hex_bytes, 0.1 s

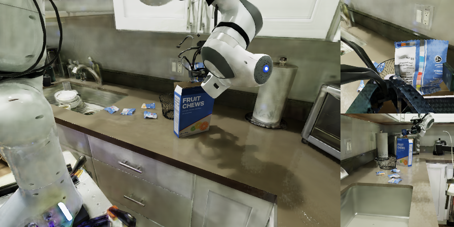R 114 200 756, -33 26 91, 94 0 35, 56. Camera 498, 1 46 89, 100 -1 0

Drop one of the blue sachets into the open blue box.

7CB80280C800800800D32
